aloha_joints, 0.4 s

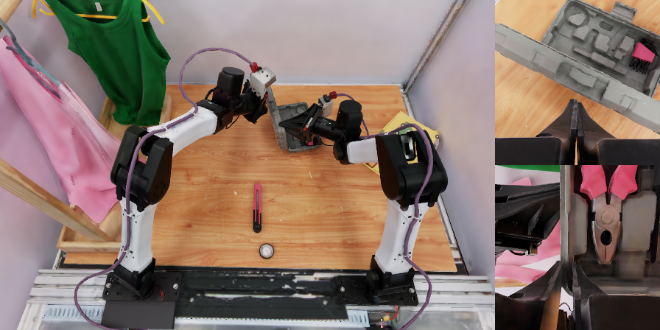R joints 10 118 60 47 -50 75, 445 -76 143, 50 86 -12, 3 -16 -99, 10. L joints -28 122 93 1 21 11, 501 -19 146, 57 -69 -44, -77 -63 0, 0. Camera -118 11 854, 51 3 -86, 2 -100 -2
[-0.491, 2.128, 1.629, 0.014, 0.363, 0.190, 0.00, 0.170, 2.057, 1.042, 0.824, -0.867, 1.305, 0.12]

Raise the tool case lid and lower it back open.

[-0.518, 2.167, 1.681, -0.013, 0.325, 0.175, 0.00, 0.146, 2.092, 1.011, 0.968, -0.926, 1.449, 0.32]
